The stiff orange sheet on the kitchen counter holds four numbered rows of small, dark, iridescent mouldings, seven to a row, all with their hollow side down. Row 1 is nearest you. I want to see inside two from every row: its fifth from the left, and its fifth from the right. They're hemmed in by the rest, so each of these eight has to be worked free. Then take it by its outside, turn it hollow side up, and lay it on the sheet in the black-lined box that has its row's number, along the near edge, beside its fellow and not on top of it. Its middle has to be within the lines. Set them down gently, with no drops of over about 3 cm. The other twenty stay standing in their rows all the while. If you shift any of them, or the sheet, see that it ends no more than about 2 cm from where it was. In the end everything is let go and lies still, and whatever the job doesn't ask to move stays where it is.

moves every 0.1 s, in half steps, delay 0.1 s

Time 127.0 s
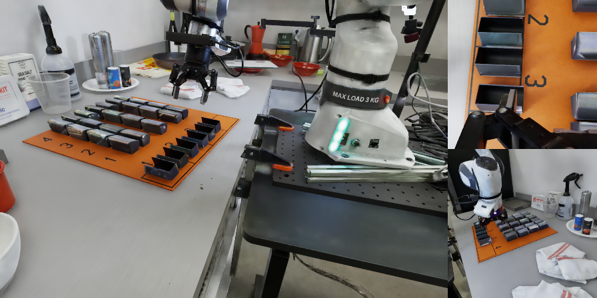C530 R475567430484590459407499536088e520419387

R434508524526504488500
R430510529527504487500
R419510535532504485500
R435510529526504488500
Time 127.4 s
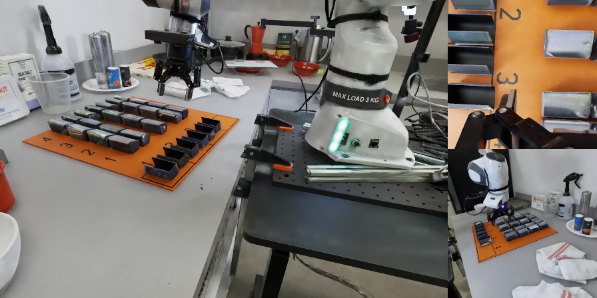C530 R464567433488594469407500536088e517421382

R430512529527504487500
R426512531529504488500
R415510537533506486500
R431508530528504490500
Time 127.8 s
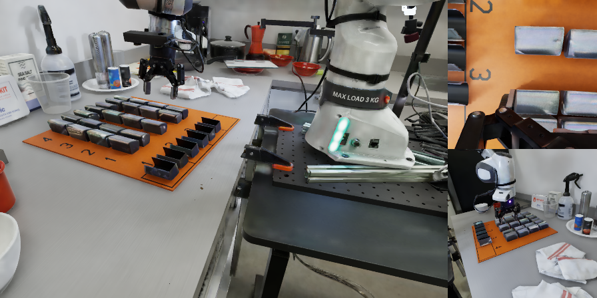C530 R453567436493598480407501536088e511426377

R426508531529504491500
R423506537530504489500
R411504542533504489500
R429502536528504492500
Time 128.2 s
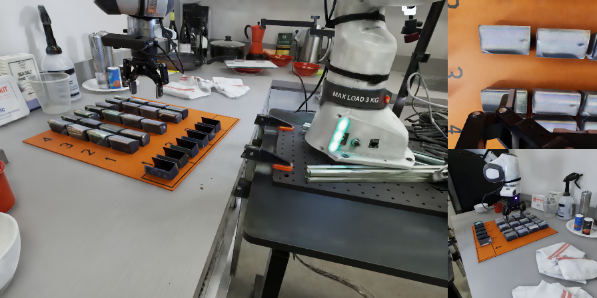C530 R442568439498600492407501536088e506432372

R424502535528504492500
R422502535529504491500
R409498538532504488500
R427498529525504490500
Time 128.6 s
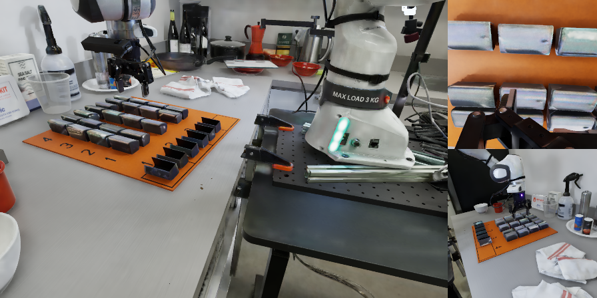C530 R431568443502600505407501536088e501440369

R423500528526504491500
R417500531528504490500
R413498533530504489500
R430496526523504491500
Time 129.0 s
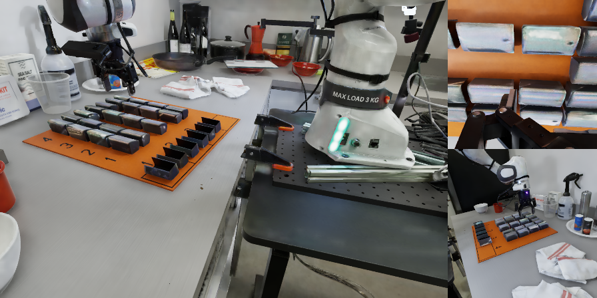C530 R421569446507598517407501537088e496450366

R436508524523502491500
R445514524523502491500
R448514524523502491500
R455512519519502493500
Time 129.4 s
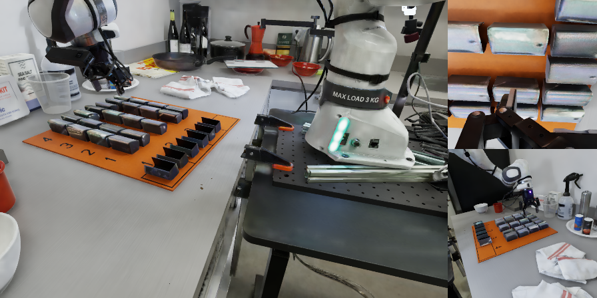C530 R413570448512595527407501537088e493460365

R464514514514502496500
R474514512508504499500
R481512510504504501500
R485508508
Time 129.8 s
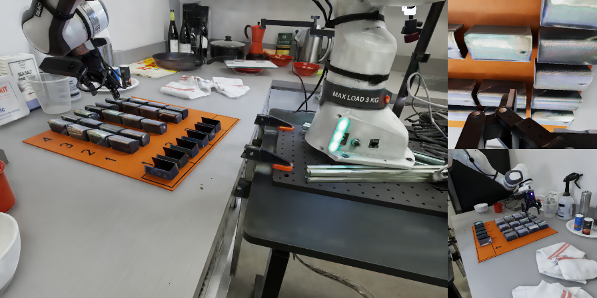C530 R409574450515593534407501537088e491467365

R485508505
R486508501
R486508498
R485504495
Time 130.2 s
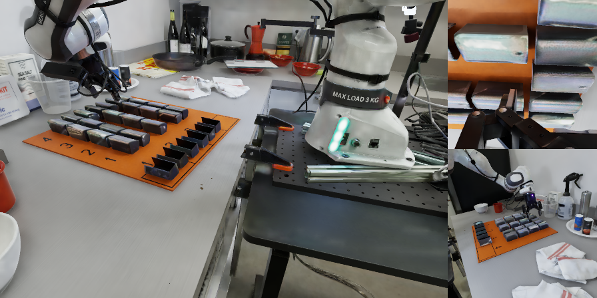C530 R409576451515592535407501537088e490470366

R484500494
R484496494
R485494495
R487494494
